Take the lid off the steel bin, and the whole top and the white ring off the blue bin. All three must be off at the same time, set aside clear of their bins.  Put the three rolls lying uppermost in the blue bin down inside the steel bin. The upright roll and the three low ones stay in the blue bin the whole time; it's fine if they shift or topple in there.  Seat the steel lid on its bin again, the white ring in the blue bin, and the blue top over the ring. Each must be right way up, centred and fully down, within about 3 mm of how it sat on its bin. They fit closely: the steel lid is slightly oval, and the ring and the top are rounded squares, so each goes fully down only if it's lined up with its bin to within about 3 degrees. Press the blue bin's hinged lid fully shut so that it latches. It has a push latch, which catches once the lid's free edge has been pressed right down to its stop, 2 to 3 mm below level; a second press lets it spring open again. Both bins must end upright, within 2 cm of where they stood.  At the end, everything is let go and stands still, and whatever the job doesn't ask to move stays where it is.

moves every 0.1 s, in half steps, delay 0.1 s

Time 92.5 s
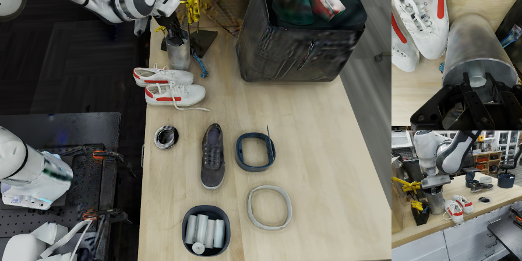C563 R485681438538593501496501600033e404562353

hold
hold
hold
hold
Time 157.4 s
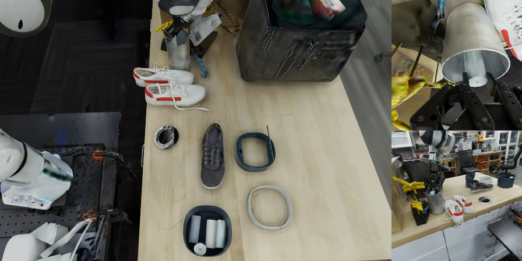C563 R475674440462587530438500422033e415567352

R513546506
R513546506
R513546504
R513546504
R513546504
R513538506
R515532508502498502490
R517526508503498504490
R520520509505498505490
R518522510505496505490
R516522510503496504490
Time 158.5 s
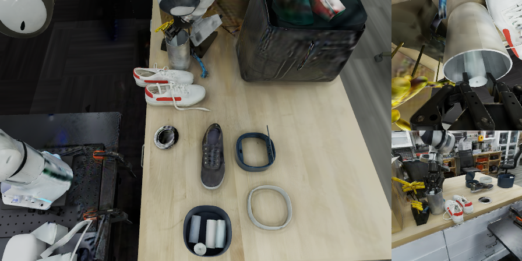C563 R475674440461587532437500422033e415568352

R516522510
R514522510
R514522510
R513522508
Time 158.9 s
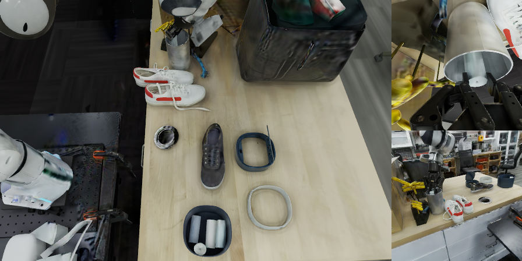C563 R476674440460586532438500422033e416568352

R513522508
R511522505
R508522501
R508522499
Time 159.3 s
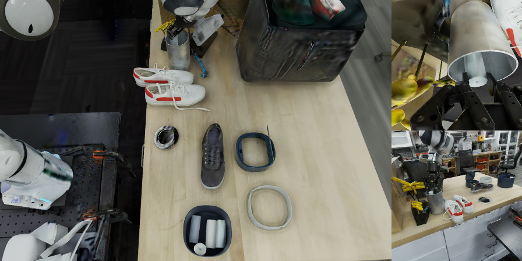C563 R476674442460586532438501421033e417569352

R508522497
R508522497
R505522495
R505512495
R503502493
R501494492
R499486492
R499486492
R499488492
R499488492
R499488492
R499488492
